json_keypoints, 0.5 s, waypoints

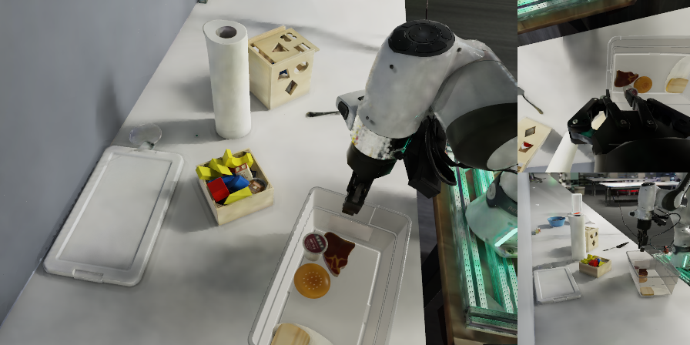R 369 160 136, 4 -1 -100, 18 98 -1, 41. Camera 458 595 725, 12 -61 -78, -98 -20 1
{"arm": {"points": [364.5, 161.1, 256.0, 363.7, 129.3, 136.3, 375.1, 189.7, 136.0]}}

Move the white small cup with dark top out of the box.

{"arm": {"points": [406.4, 223.3, 225.3, 405.7, 166.4, 109.7, 424.5, 258.2, 102.6]}}
